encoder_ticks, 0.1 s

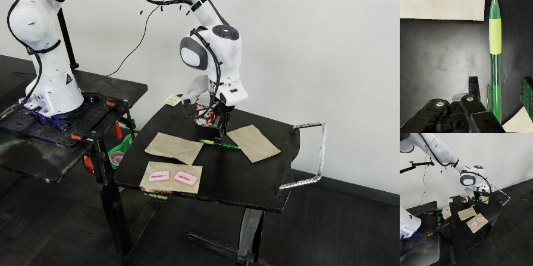R joints 31 38 -33 -111 31 141 -22, 617 -8 41, 0 0 -100, 0 100 0, 40. Camera 837 -791 705, -27 73 -63, 94 35 0
2396,2481,1678,784,2398,3648,1797,40

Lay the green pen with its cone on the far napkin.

2397,2480,1676,784,2391,3648,1800,40
